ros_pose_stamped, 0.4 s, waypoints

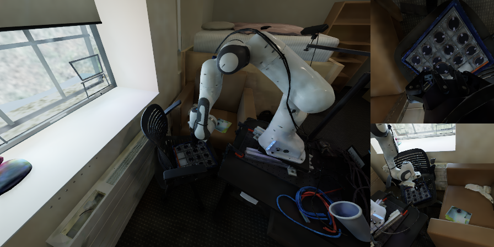R 440 85 -183, -2 -2 -100, -13 99 -1, 45. Camera 117 684 618, 44 -63 -65, -82 -57 0
pose: {position: {x: 0.4404, y: 0.0852, z: -0.1834}, orientation: {x: 0.065, y: -0.998, z: 0.007, w: 0.013}}
gripper: {position: 0.0448}

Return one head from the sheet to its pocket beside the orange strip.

pose: {position: {x: 0.4640, y: 0.1995, z: -0.2034}, orientation: {x: 0.063, y: -0.998, z: 0.000, w: 0.000}}
gripper: {position: 0.0266}
